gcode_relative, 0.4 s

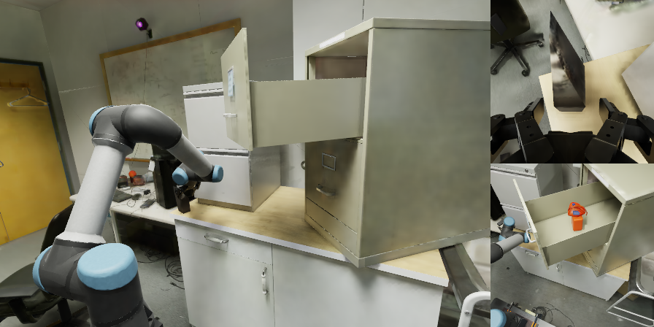R 622 410 105, 13 52 -84, 97 -26 -1, 67. Camera -228 -553 563, 81 53 -23, 54 -84 -6

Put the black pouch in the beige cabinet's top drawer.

G91 G1 X-0.4 Y2.0 Z-3.5 A0.0 B0.0 C0.0 S67.2
